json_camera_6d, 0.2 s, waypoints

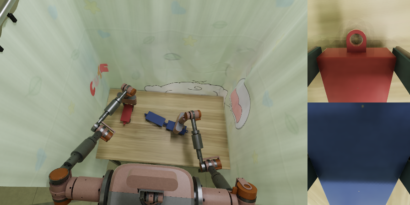R 169 194 1419, -15 38 91, -35 84 -41, 72. L -206 20 1490, -1 44 90, 98 17 -7, 72. Camera 1399, 1 -43 -90
{"right": {"position": [0.169, 0.194, 1.419], "rotation": [0.925, 0.380, -0.002, -0.348, 0.844, -0.407], "gripper": 0.072}, "left": {"position": [-0.206, 0.020, 1.490], "rotation": [0.184, -0.884, 0.431, 0.983, 0.170, -0.071], "gripper": 0.072}}

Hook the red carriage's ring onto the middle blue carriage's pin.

{"right": {"position": [0.169, 0.194, 1.419], "rotation": [0.926, 0.378, -0.010, -0.349, 0.844, -0.406], "gripper": 0.054}, "left": {"position": [-0.207, 0.021, 1.490], "rotation": [0.185, -0.886, 0.426, 0.983, 0.168, -0.078], "gripper": 0.054}}
